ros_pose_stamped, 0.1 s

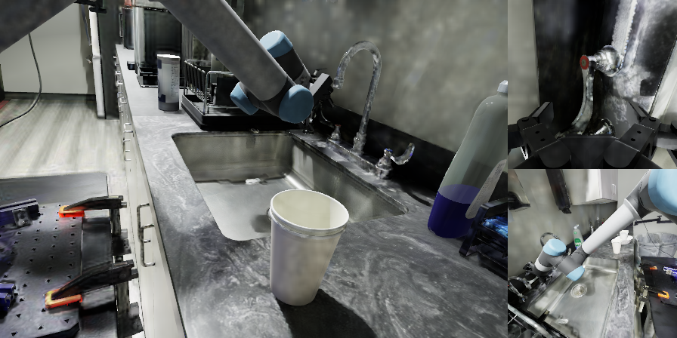R 879 246 78, 75 15 -65, -64 -9 -76, 85. Camera 284 -501 290, 43 81 -40, 90 -42 11
pose: {position: {x: 0.8788, y: 0.2464, z: 0.0781}, orientation: {x: -0.691, y: 0.589, z: -0.261, w: 0.328}}
gripper: {position: 0.0849}

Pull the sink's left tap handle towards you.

pose: {position: {x: 0.8812, y: 0.2401, z: 0.0799}, orientation: {x: -0.689, y: 0.590, z: -0.263, w: 0.329}}
